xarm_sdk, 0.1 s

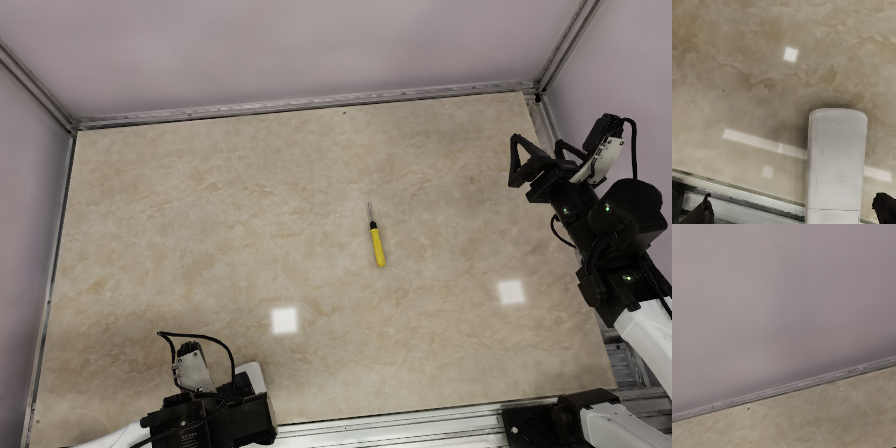R 405 -351 305, 98 14 -12, 8 -91 -41, 90. L 98 199 98, 32 11 -94, 31 -95 -1, 86. Camera 53 -12 896, 39 -2 -92, -9 -100 -2
right.set_servo_cartesian([404.9, -351.2, 305.4, -106.4, -64.5, -67.0])
right.set_gripper_position(850)
left.set_servo_cartesian([97.9, 199.2, 97.6, -179.4, -19.7, 17.8])
left.set_gripper_position(811)

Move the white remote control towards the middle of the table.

right.set_servo_cartesian([404.9, -351.2, 305.5, -106.4, -64.5, -67.0])
left.set_servo_cartesian([83.0, 176.9, 95.2, -179.8, -15.4, 16.9])
left.set_gripper_position(799)
